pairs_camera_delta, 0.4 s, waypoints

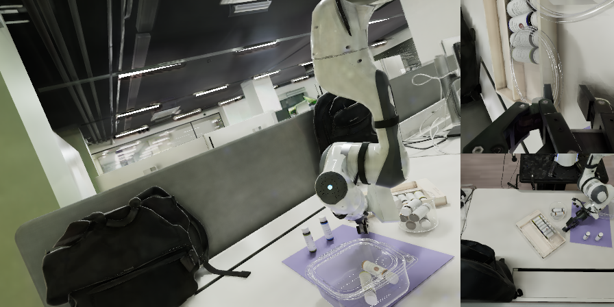R 428 198 790, 60 36 71, 0 89 -45, 29. Camera 413, -36 -93 -5

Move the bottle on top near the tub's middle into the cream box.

position x=-18 y=-86 z=-37 rotation rx=-22.8 ry=+8.4 rz=+15.2 grip=-1
